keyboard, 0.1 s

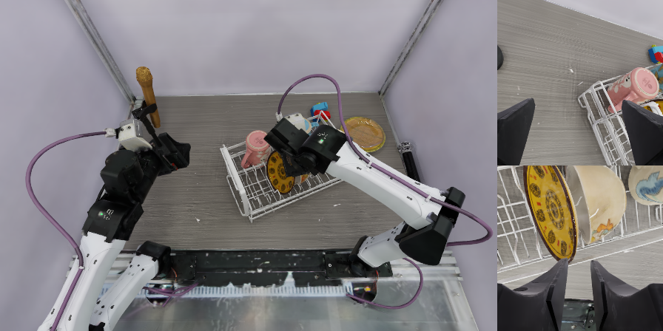R 123 636 355, 4 83 56, 97 -16 17, 25. L -223 568 377, 14 25 96, 92 -39 -3, 89. Camera 856, -2 87 49, 100 2 0

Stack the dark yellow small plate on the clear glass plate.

R> a1 f3 w2
